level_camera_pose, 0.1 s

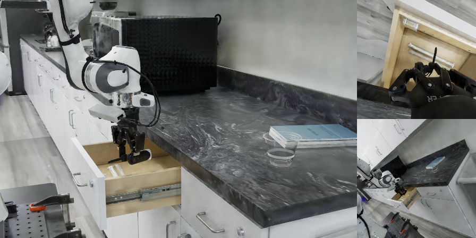R -157 464 1321, 0 100 0, -69 0 72, 59. Camera 399, 0 25 97, 100 0 0
R461616580500600500431500572059

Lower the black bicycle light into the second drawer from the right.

R461623580500600500431500572020
